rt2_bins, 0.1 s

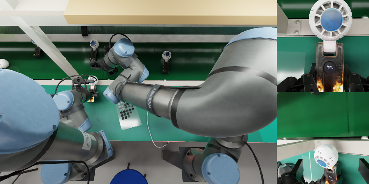R 482 234 133, 14 58 -80, -6 -80 -60, 88. L 389 301 27, 48 0 -88, 0 -100 0, 44. Camera 79 -2 764, 40 1 -92, 1 -100 0

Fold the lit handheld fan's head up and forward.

0 132 142 116 138 130 131 0 128 128 128 128 128 128 242
